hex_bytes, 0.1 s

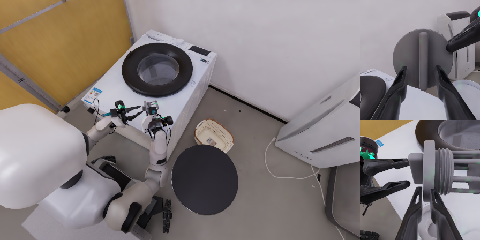R -130 642 365, -42 30 86, 91 13 40, 9. L -181 659 387, 92 -29 27, 33 19 -93, 27. Camera 1298, 2 89 45, 100 -2 0

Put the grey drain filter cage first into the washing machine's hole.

800800800800800800FFF7F87FF808800800800611
